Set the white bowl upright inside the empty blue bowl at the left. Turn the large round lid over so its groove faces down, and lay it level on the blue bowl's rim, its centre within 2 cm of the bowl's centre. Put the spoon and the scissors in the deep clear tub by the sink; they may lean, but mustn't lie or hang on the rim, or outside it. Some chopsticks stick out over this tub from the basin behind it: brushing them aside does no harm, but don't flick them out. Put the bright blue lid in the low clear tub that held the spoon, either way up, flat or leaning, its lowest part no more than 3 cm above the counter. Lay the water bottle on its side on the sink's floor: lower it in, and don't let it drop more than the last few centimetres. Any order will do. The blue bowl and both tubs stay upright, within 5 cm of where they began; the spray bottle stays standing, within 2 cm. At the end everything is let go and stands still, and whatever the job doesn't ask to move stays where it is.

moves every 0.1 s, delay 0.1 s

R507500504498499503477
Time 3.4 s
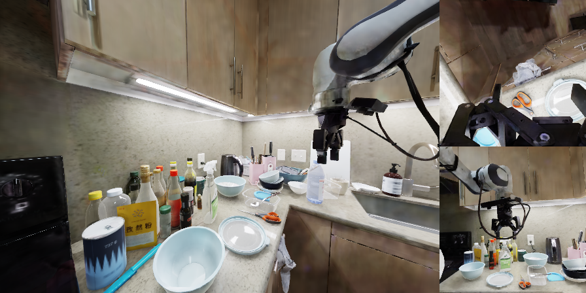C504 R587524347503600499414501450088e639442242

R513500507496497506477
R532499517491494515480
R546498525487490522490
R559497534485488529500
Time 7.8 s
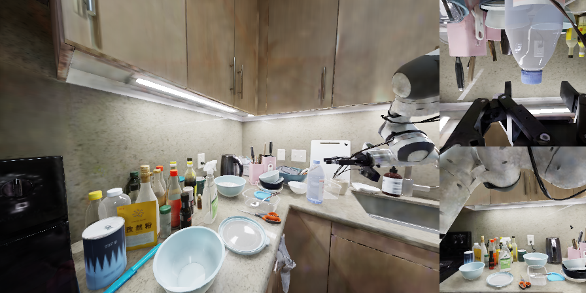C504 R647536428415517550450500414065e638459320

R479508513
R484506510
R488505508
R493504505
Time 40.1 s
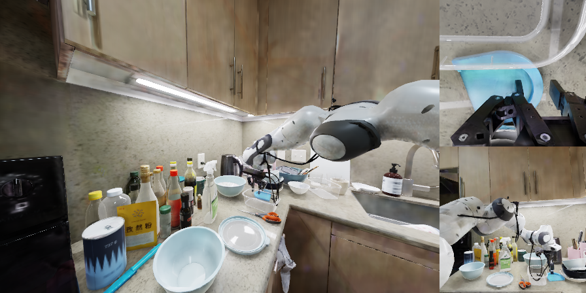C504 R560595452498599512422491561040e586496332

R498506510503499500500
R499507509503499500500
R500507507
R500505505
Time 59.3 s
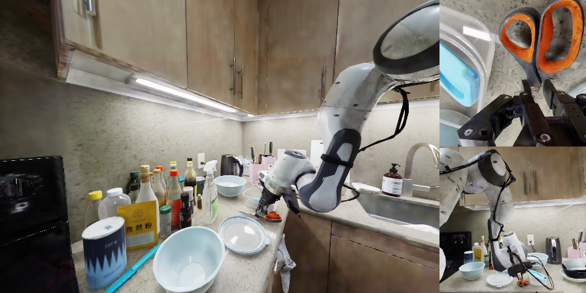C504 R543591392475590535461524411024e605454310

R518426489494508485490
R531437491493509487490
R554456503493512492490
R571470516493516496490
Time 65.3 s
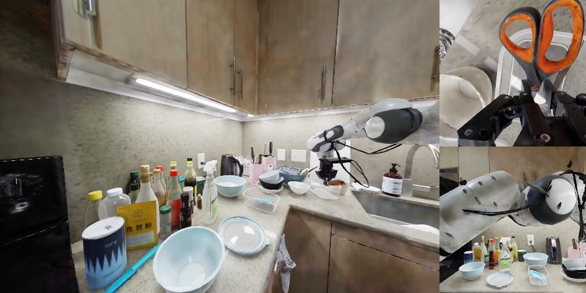C504 R678582451507599493400507497024e645492341

R501504509
R501502509
R501502508
R501502508
R501502508
R501502507
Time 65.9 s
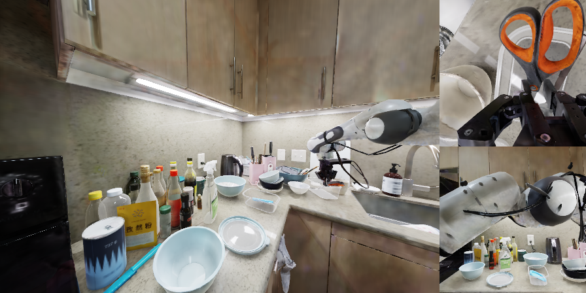C504 R678582452508600494400507497024e645493341

R501503506
R500502505
R500501503
hold
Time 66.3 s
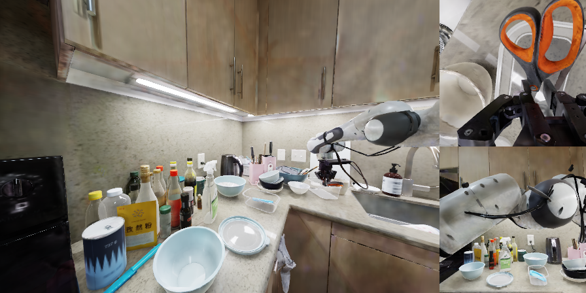C504 R679583453508600495400508498024e645495342

hold
hold
hold
hold
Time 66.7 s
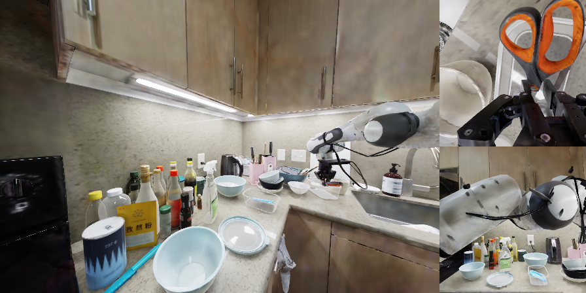C504 R678583454508600495400508498024e645495342

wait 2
R500499498499500500517
R500499499499500500517
R500499499499500500517
R499500498499500500510
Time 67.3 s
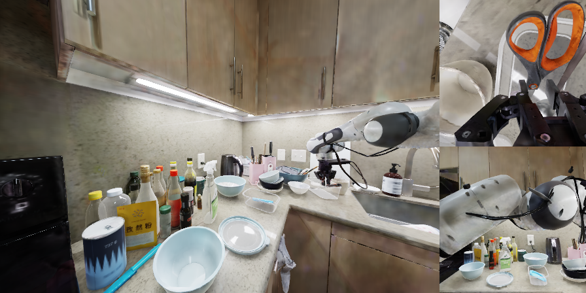C504 R679582454508600495400508498039e645495342

R500493499
R500486500
R499463503500498500500
R498444505501497499500
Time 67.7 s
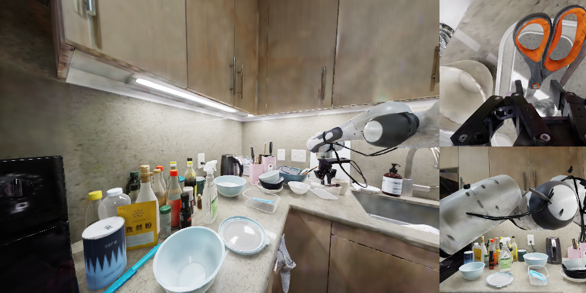C504 R678579454508599494400508498040e645494342

R489445501503488496500
R488459497503486496500
R480470488504478493500
R472483480505469489500
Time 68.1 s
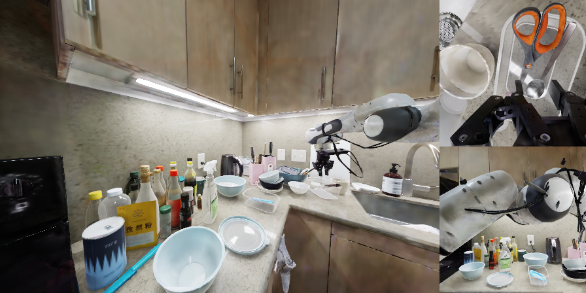C504 R675565457511599500401511489040e642488340

R476491476504472490500
R465494466505465488500
R458493461507458486500
R450493457509450483500
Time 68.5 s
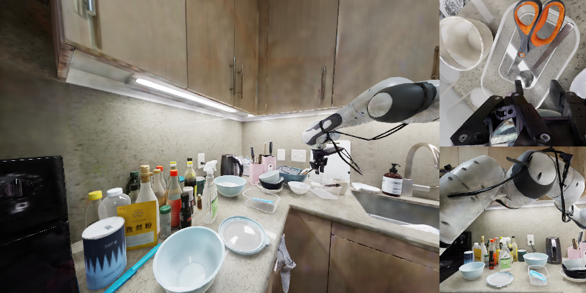C504 R668563457521597513411525462040e637473332

R441495451509447484500
R436499445508446485500
R434509445506447489500
R435517447504448492500
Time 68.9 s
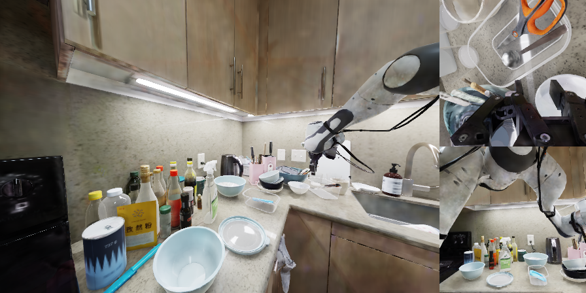C504 R653562451524591534443542429040e633460322

R440522453502453495500
R446524459501457497500
R459518468501467498500
R469511475501475499500
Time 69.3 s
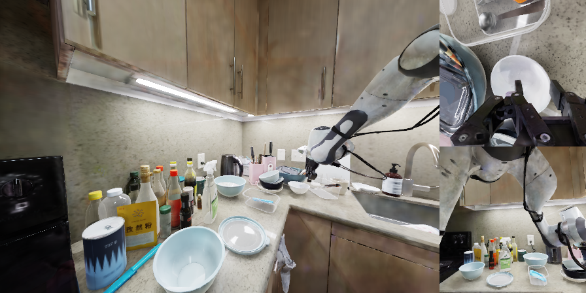C504 R638571442511590542476544413040e633455317

R480502482501483499500
R485497486501489499500
R488494488502492500500
R489494489502494500500
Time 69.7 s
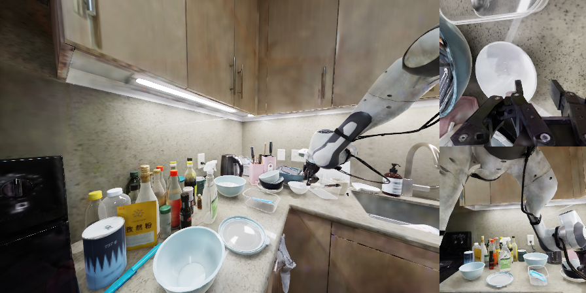C504 R635573440508590543485544411040e634455316

R489494489501494500500
R490494488501494500500
R492495489501495500500
R495496491
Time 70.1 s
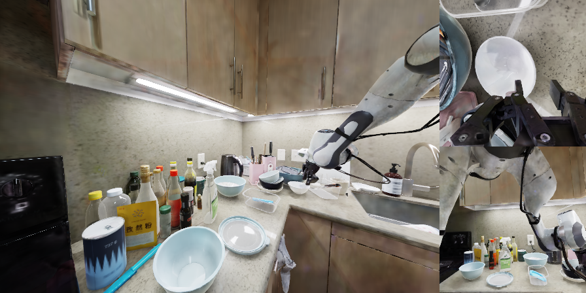C504 R633572439506589544489545411040e635454315

R498499494
R499500497
hold
R500501502
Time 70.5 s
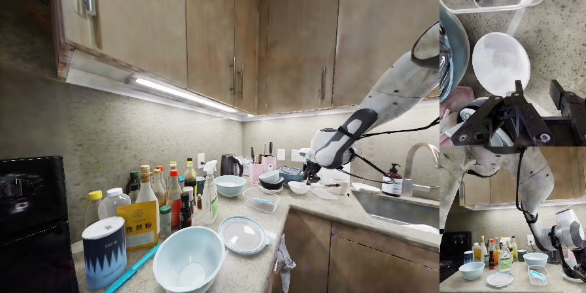C504 R633571436505589545490545411040e635453313

R501501503
R501501503
R500501503
R500501503
R500501503
R500501503
R500501503
R500507506
R501513509
R501525514
R502536519
R503540522
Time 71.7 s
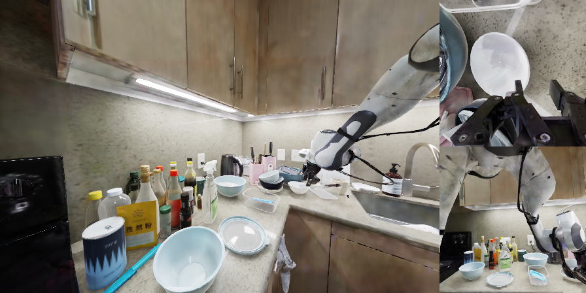C504 R633575438505589544490545411040e635455316

R502541524
R501535523
R501529521
R501521518
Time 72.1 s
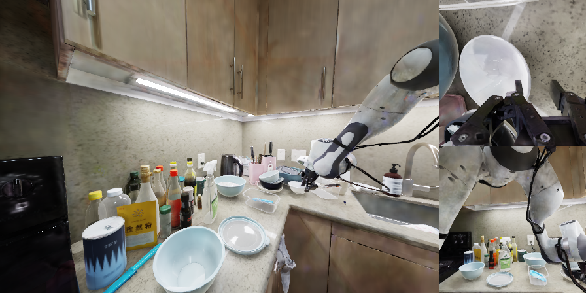C504 R634586442504590544490544411040e636461323

R501516515
R501510511
R500506508
R500503506
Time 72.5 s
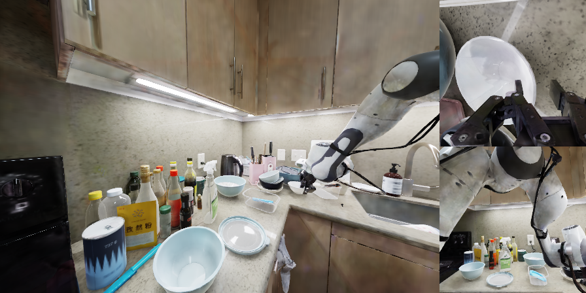C504 R634589445504590544490544411040e636465327

R500502504
R500502504
R500502503
R500503503
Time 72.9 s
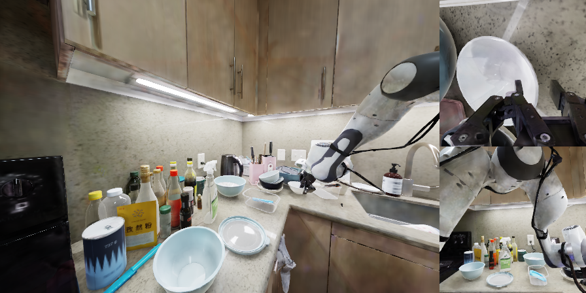C504 R634589445505589545490545411040e636465327

R500502502
R500502502
hold
hold
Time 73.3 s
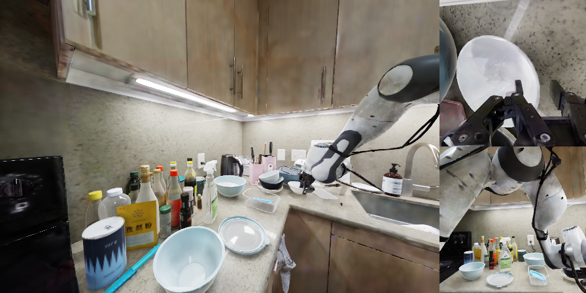C504 R634590446505589545490545411040e635466328

hold
hold
hold
R500499499500501500460
R500499499500501500460
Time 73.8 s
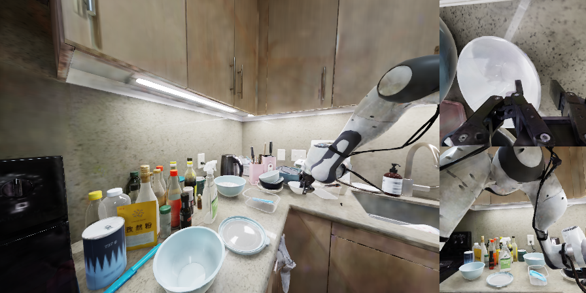C504 R634590446506589545490545411037e635466328

R500499499500501500463
R500499499500500500472
R498494497500500500481
R496489495500500500490
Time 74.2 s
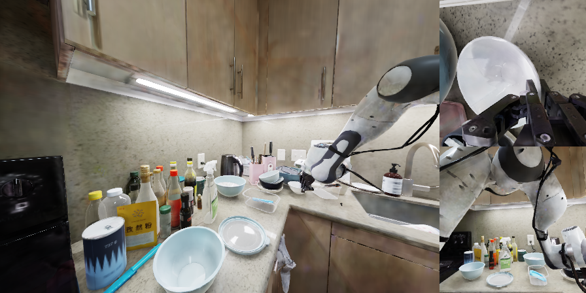C504 R634590446506589545489545411005e635466328

R490475488500500500495
R485460482500500500495
R476443470499499500495
R469432459498498499495
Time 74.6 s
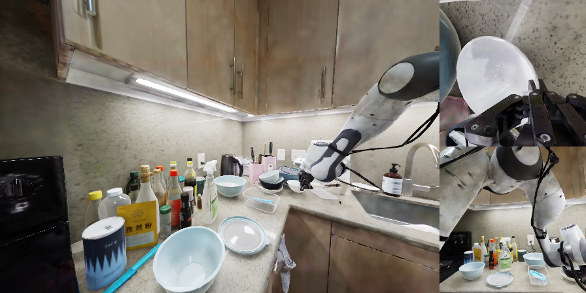C504 R630584446505588546490547412005e633462324

R460437446497494499495
R454447436496490499495
R446462424495483498495
R441473416495478497495
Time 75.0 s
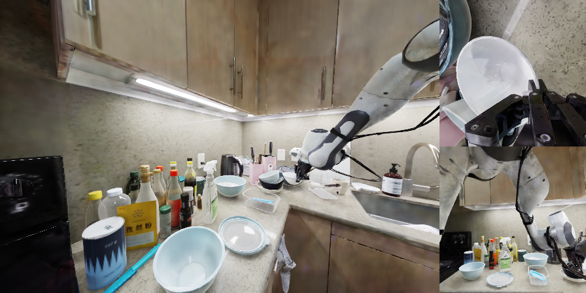C504 R616568435501589546497546411005e630451311

R438478412495474497495
R437478411496473496495
R439478413497472495495
R442478416498473494495
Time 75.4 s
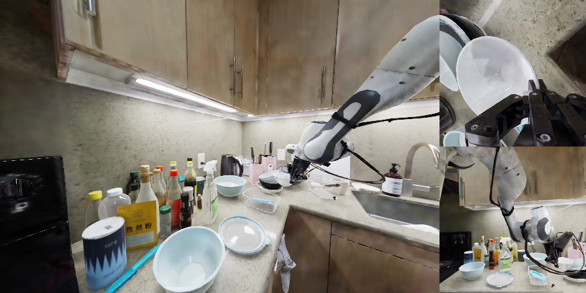C504 R593564413489591541519542411005e624443296

R443481418499473494495
R442483420499473494495
R438485421499473494495
R436486423499473495495
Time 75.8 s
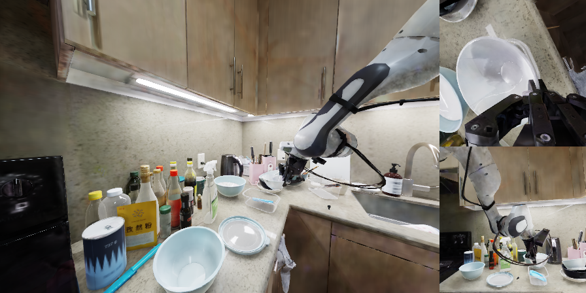C504 R572560392482592536543540419005e618439280

R434489425498473495495
R433491427498473496495
R432494429498473496495
R430497431499473496495
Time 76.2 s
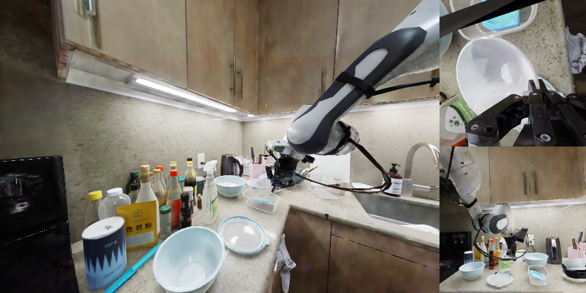C504 R549558371476593528564537433005e615438270

R428500433498473497495
R426502435498473497495
R424503438498474497495
R421504442497473497495
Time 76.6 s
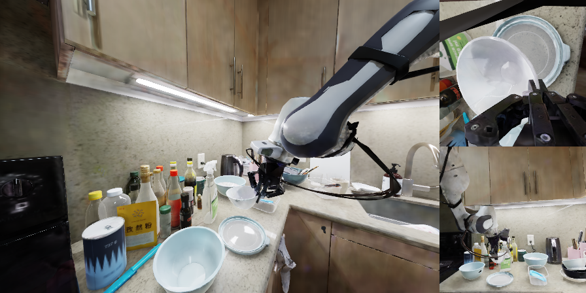C504 R527558351472594521580535451005e613438268

R419506445496475498495
R418508447496476498495
R427508454495479498495
R435507459495482498495
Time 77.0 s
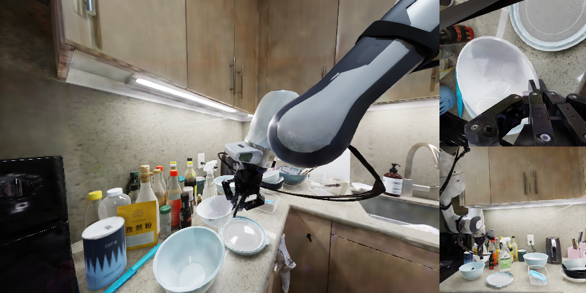C504 R504560333470594513591533473005e609440274

R451505471495487499495
R464503480496491499495
R479501489497494499495
R488499494498497499495
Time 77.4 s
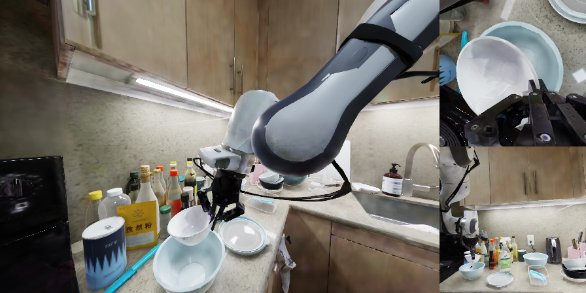C504 R492562326469595507593532482005e605442282

R494498497
R497497497
R498497497
R499497497
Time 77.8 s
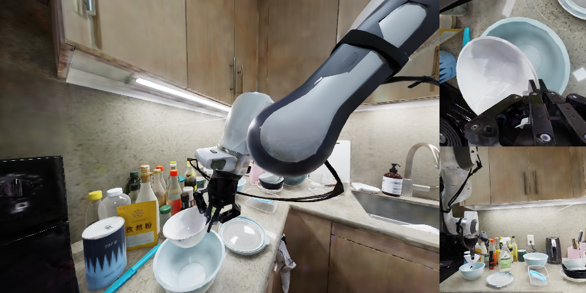C504 R491562326469595506593532483005e604443284

R499497497
R499497498
hold
hold
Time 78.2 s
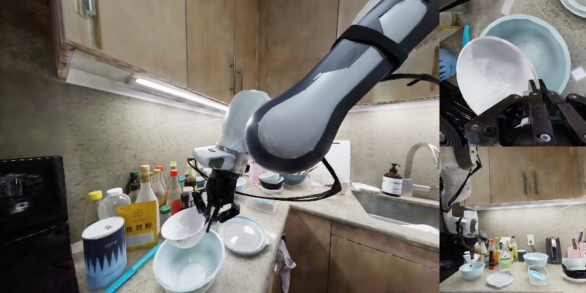C504 R491561325470595505594531483005e604443284

hold
R502500501
R502500501
hold
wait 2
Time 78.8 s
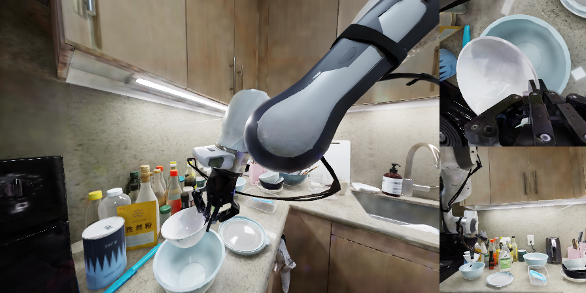C504 R491561325470595505594531483005e604443284

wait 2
R501506500
R501512500
R500527500
R499542501
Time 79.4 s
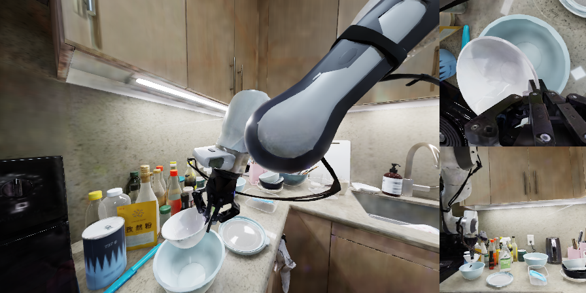C504 R491563325471596505594530483005e603443286

R497552501
R495558500
R493552498
R493544497
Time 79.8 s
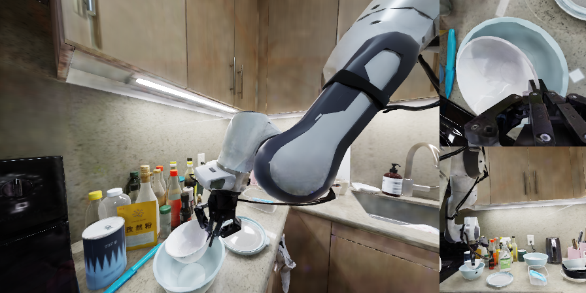C504 R492577326472596506594529482005e600447293

R492531497
R492521498
R491512499
R491506500
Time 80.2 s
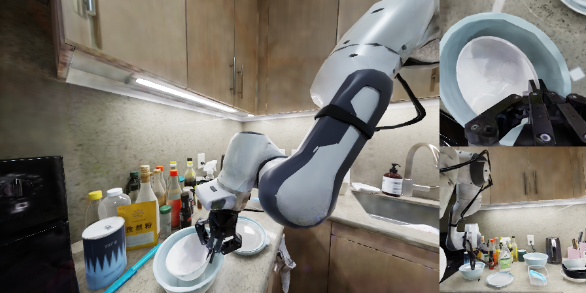C504 R493584325472596505594529482005e596450298

R492504500
R493504500
R493504500
R494505500
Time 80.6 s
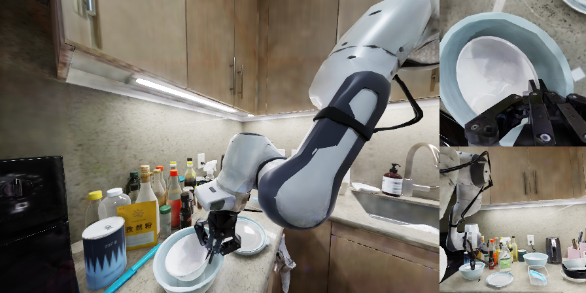C504 R492584325471596505594529482005e595451298

R494504499
R496504499
R497502500
hold
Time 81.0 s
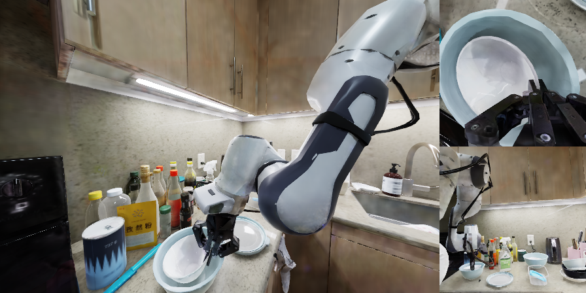C504 R491585325470595505594530483005e594452298

hold
hold
hold
hold
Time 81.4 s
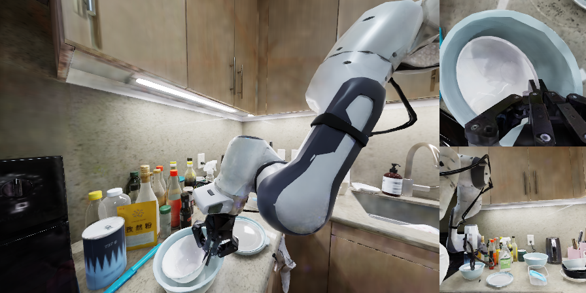C504 R490585325470595505594531483005e594452299

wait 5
R502499499500500500515
R502499499500500500515
R502499499500500500515
R502499499500500499506
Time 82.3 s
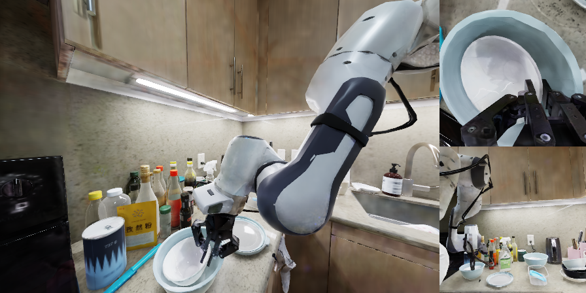C504 R490585325470595505594531483020e594452299

R505490499
R507481498
R515464499499503499500
R524450501498507497500
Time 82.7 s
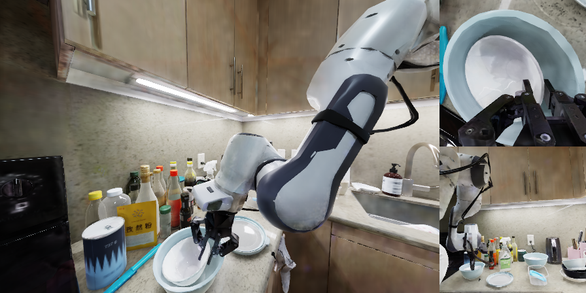C504 R489581325468595505593532481020e596450296

R535453508497518494500
R543462514495528491500
R548476517493537490500
R549486518491543490500
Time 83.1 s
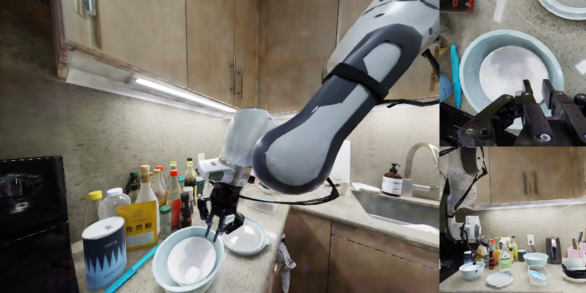C504 R496568330475596508587526459020e603444288

R549495519491546490500
R548501520490547490500
R548508520490547490500
R547513520490546491500
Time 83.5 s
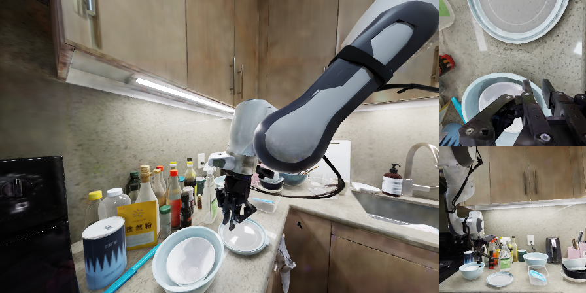C504 R510567336488599508561514422020e606442284

R543515518490543492500
R540516517491540492500
R530514512492530494500
R520512507493522495500
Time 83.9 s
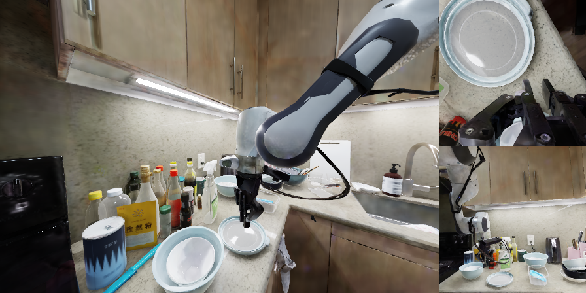C504 R522571343497600505525505403020e607442285

R510509502494513497500
R504507499495507498500
R501505498496504499500
R500504498496502499500
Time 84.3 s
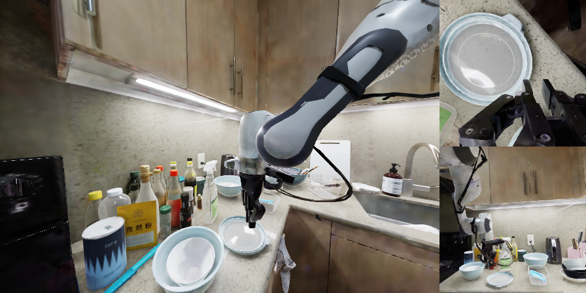C504 R524572344500600503515503401020e607442286

R500504498496501499500
R500504498496501499500
R499503499497501500500
R499503500
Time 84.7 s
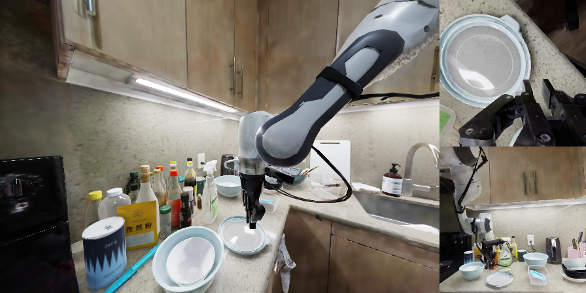C504 R525573343500600501514501401020e607443287

hold
hold
hold
hold
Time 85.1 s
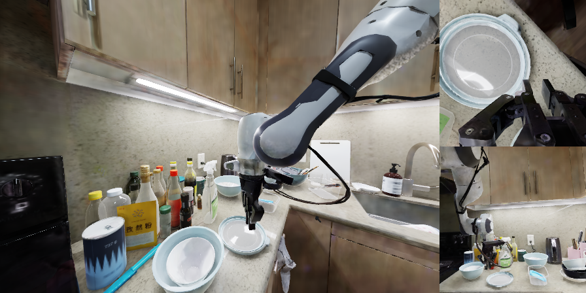C504 R524573343500600500513500401020e606443288

hold
R500507500500499500518
R500515500500499500518
R500530500500499500515
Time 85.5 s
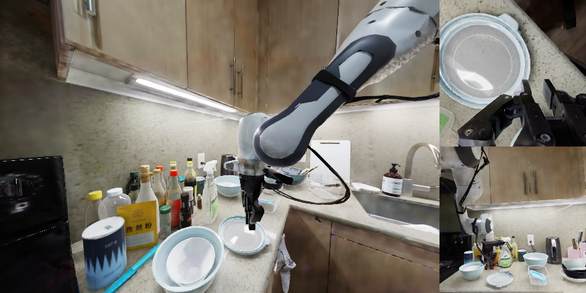C504 R524574343500600499513499401032e606444289

R500544500501499500506
R498551501
R497553499
R496546498
